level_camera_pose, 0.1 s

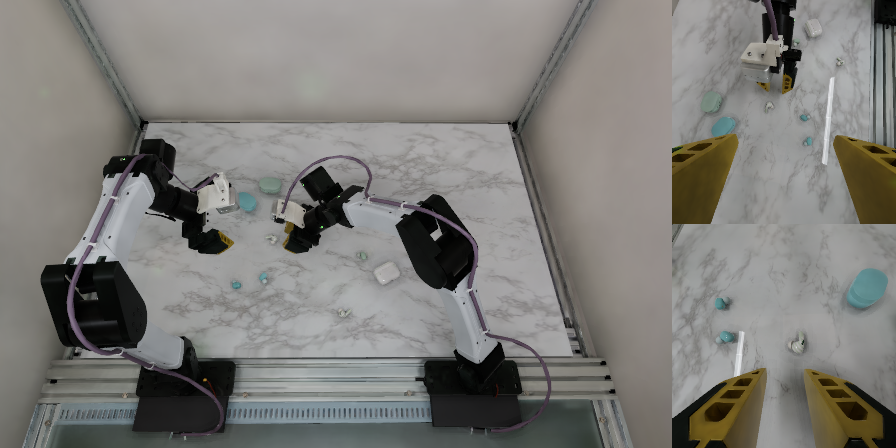R -109 913 491, -69 73 -3, 2 6 100, 39. L -218 769 448, 62 78 10, 16 -1 -99, 94. Camera 956, 1 86 50, 100 -1 0
R473728373431573497502506600039 L445692362562578510516499401094

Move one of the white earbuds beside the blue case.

R472728376430572503506501600038 L445692362562578510516500401094
